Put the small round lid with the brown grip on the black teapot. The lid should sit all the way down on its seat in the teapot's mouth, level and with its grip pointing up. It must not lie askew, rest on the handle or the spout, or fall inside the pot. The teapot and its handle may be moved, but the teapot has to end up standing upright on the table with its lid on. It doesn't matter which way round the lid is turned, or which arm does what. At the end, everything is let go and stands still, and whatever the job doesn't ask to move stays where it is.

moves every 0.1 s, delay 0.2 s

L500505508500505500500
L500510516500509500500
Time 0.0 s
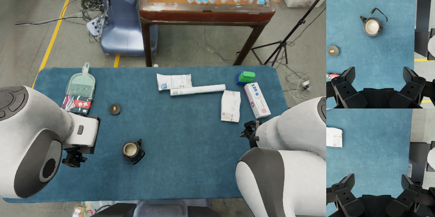C568 R561646271501600499497499400085e556563151 L435648276498600499494499400085e431562159

L500517529500516500500
L500524538499521500500
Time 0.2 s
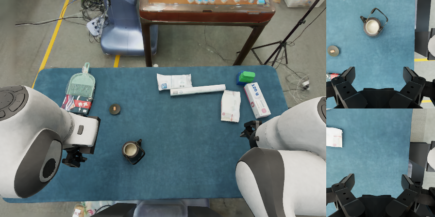C568 R561646271501600499497499400085e556563151 L435649277498600500491499400085e431561160

L499523536499519500500
L499525539498521500500
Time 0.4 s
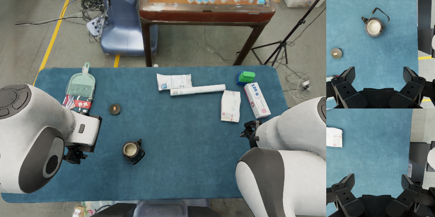C568 R561646271501600499497499400085e556563151 L436651281499600501483501401085e431560164

L499526541498523501500
L499522536499520501500
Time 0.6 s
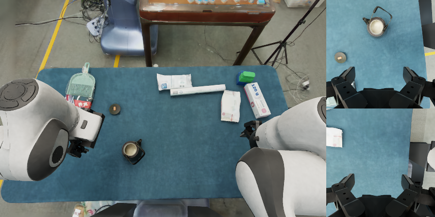C568 R561646271501600499497499400085e556563151 L436654286499600501474500403085e430558170

L499525538499521501500
L498527540499523501500
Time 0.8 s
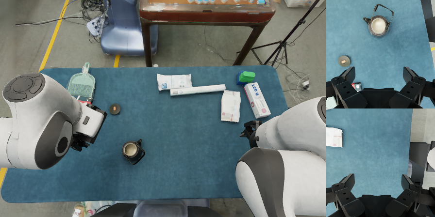C568 R561646271501600499497499400085e556563151 L436658291499600501464500407085e430556177

L498523535499520501500
L498526537499521501500
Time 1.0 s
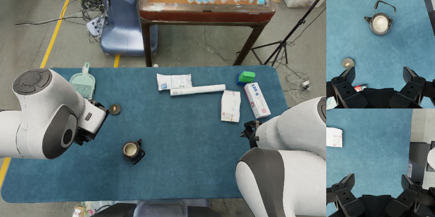C568 R561646271501600499497499400085e556563151 L436661296499600501455500411085e430555183

L498528539499523501500
L498525535499520501500
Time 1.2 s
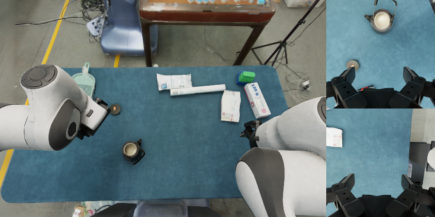C568 R561646271501600499497499400085e556563151 L436664300500600500447500415085e430554190

L498528536499521501460
L499530539500522501460
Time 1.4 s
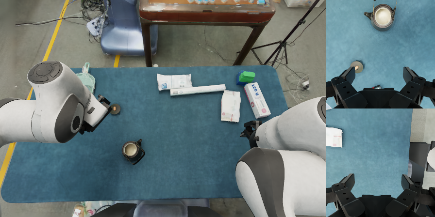C568 R561646271501600499497499400085e556563151 L435667305499600500438500421085e431554196

L500526534500519500460
L501530535499520500460
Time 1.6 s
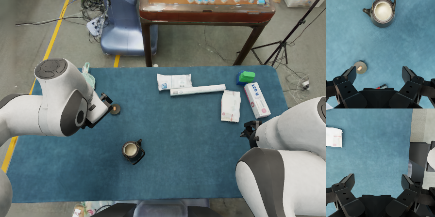C568 R561646271501600499497499400085e556563151 L435671309499600501431500428071e431555202

L501532536499522499470
L502529532499519499480
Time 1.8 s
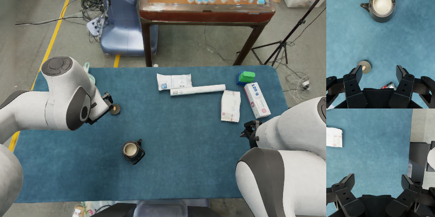C568 R561646271501600499497499400085e556563151 L434674313498600501426499433056e432555207

L502533533499520498489
L502536535500522498500
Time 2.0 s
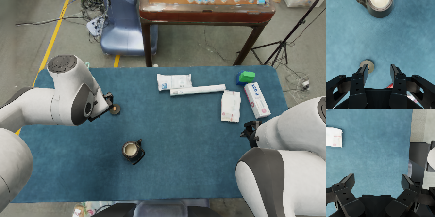C568 R561646271501600499497499400085e556563151 L434677317498600501419499441036e433557213

L502531531500519498500
L501534530500519499500
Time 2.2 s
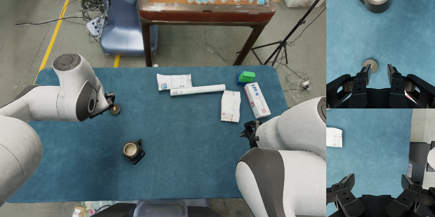C568 R561646271501600499497499400085e556563151 L434683322498600501413499451031e434559220

L501535529500519499500
L501533527500518498500
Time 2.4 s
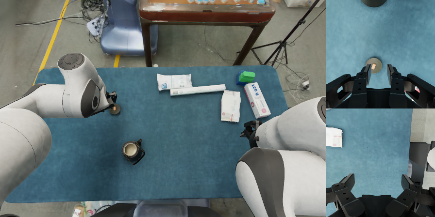C568 R561646271501600499497499400085e556563151 L434687325498600501409499460031e435561225

L501532524500517498500
L501528520500514498500
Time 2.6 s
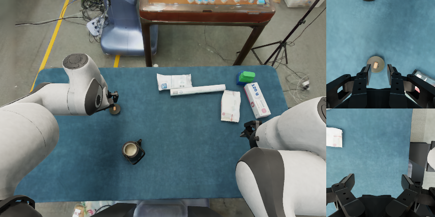C568 R561646271501600499497499400085e556563151 L434691329498600501405498468031e436563230

L501524516500512498500
L502520514500510498500
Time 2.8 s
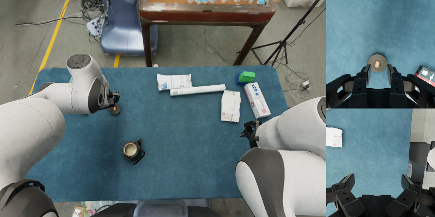C568 R561646271501600499497499400085e556563151 L434695331498600501403498476031e436565234

L503517512500508498500
L503512509500506498500
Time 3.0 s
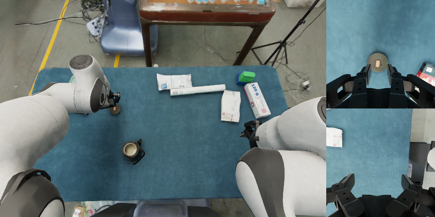C568 R561646271501600499497499400085e556563151 L434698333498600500402498481031e436567237

L503511508500505498500
L502511507501505498500
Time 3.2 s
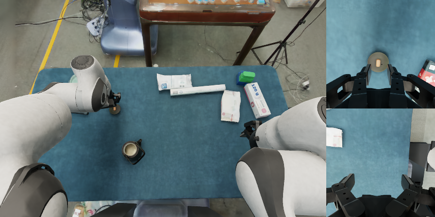C568 R561646271501600499497499400085e556563151 L434700334498600500401498484031e436568238

L502512507501506498500
L502514507500506498500
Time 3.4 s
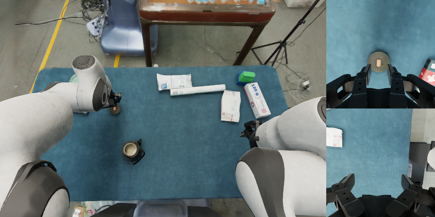C568 R561646271501600499497499400085e556563151 L434701334498600500401498485031e436569239

L502512506500505498500
L502509506500503498500
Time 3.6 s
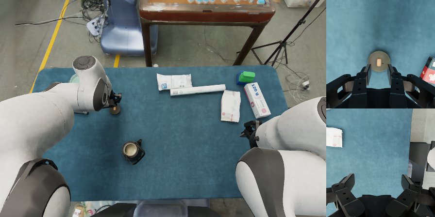C568 R561646271501600499497499400085e556563151 L434702334498600500401498488031e436569240

L502506505501502498500
L502504504
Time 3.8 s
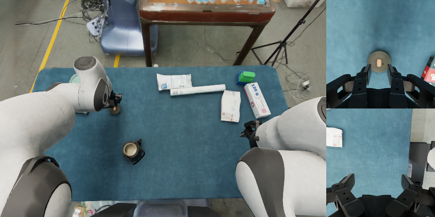C568 R561646271501600499497499400085e556563151 L434703335498600500401498489031e436570241

L502504503
L502504503
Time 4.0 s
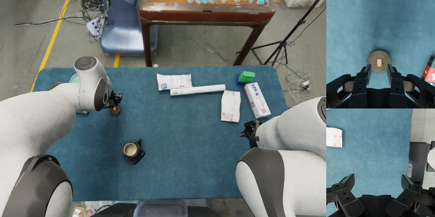C568 R561646271501600499497499400085e556563151 L434703335498600500401498490031e436570241

L501504502
L500503501
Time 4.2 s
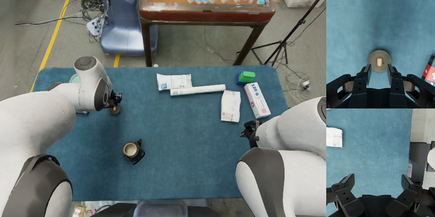C568 R561646271501600499497499400085e556563151 L434703335499600501400499490031e436570241

L500502501
hold
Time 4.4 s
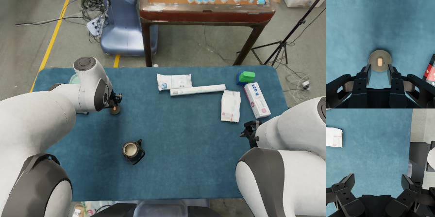C568 R561646271501600499497499400085e556563151 L434704336499600501400500491031e436570242

hold
hold
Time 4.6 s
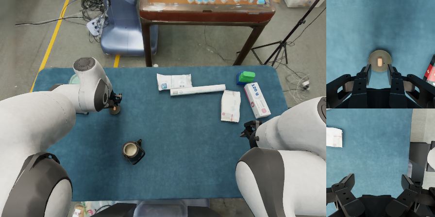C568 R561646271501600499497499400085e556563151 L434704336500600501400500491031e436571242

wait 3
L500504500
L499509500
L499516500
L498521501
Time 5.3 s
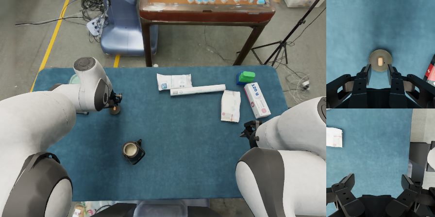C568 R561646271501600499497499400085e556563151 L434705336500600501400500491031e436571242

L499519501
L499518501
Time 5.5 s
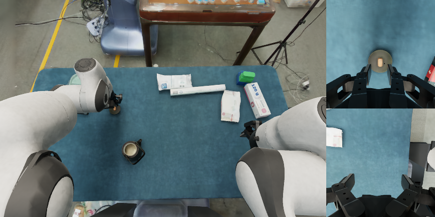C568 R561646271501600499497499400085e556563151 L434707336500600501400500491031e436572244

L500514501
L500512502
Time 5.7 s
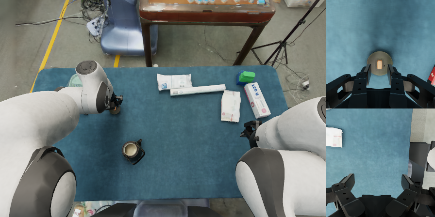C568 R561646271501600499497499400085e556563151 L434710336500600501400500491031e436573245

L500509502
L500509502
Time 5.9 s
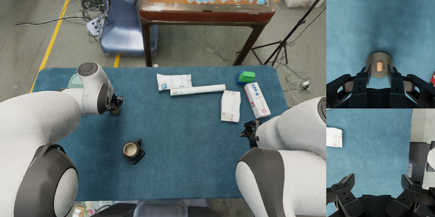C568 R561646271501600499497499400085e556563151 L434712336500600501400500491031e436574246

L500509502
L500507501
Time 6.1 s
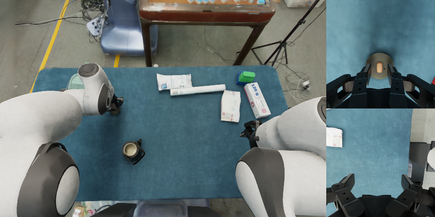C568 R561646271501600499497499400085e556563151 L434714336500600501400500491031e436575247

L500506501
L500504501
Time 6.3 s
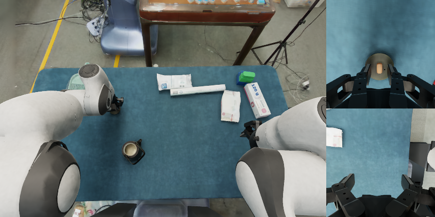C568 R561646271501600499497499400085e556563151 L434715336500600501400500491031e436575248

L500503501
L500501501
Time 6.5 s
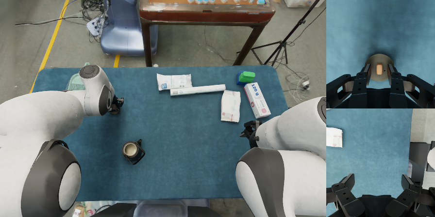C568 R561646271501600499497499400085e556563151 L434716336500600501400500490031e436576248

hold
hold
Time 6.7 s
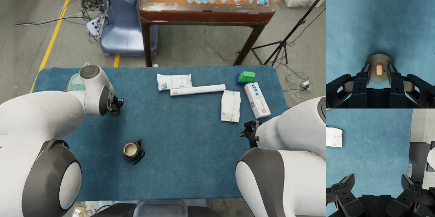C568 R561646271501600499497499400085e556563151 L434716336500600501400500490031e436576248

hold
L500501501500499500470
L500501501500499500470
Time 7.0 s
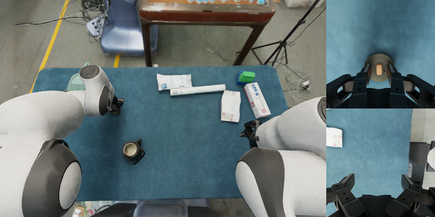C568 R561646271501600499497499400085e556563151 L434716336500600501400500491031e436576248

L500501501500499500473
L500500500500500500484
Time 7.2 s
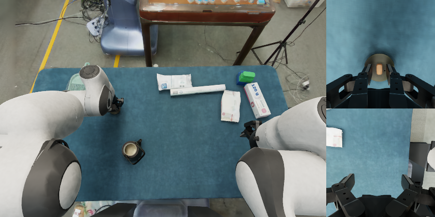C568 R561646271501600499497499400085e556563151 L434716336500600501400500490017e436576248

L500500500500500500490
L500500500500500500490
